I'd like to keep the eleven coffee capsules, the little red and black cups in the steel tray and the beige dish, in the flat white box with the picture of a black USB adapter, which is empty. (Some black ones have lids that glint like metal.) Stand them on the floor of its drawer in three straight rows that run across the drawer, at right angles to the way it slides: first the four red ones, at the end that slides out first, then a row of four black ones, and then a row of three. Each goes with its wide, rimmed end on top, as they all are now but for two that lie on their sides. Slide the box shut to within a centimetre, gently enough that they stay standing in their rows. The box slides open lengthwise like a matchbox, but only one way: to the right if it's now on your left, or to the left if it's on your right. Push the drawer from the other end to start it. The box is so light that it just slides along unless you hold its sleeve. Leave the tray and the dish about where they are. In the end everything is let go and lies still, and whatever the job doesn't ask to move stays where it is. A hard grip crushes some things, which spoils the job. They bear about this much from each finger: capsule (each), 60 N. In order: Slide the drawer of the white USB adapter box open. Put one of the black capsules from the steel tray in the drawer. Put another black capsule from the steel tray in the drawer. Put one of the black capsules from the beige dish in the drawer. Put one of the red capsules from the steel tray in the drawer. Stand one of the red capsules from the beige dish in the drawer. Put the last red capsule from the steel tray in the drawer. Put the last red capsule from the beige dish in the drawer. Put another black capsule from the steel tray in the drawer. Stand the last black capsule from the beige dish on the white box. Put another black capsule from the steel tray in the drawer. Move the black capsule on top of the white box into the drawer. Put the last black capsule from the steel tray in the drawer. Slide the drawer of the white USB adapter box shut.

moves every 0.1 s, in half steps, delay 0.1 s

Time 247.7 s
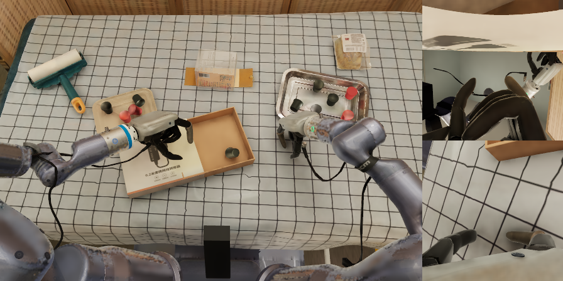C566 R549711337480586453470541586040e591638267 L481693331582526450552502586042e400606296

R500502500500500500517 L504498498
R500502500500500500514
R500502500500500500514
R500502500500500500514
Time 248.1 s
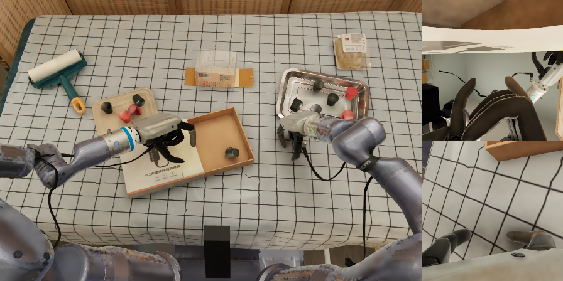C566 R549711337480586453470541586046e591637268 L482693329581526448554500584042e401607296

R500488500503512492492 L518498503
R500472500509524483492 L534498504
R507446518512532473500 L571500509
R514428533514540469500e464490565 L599500515
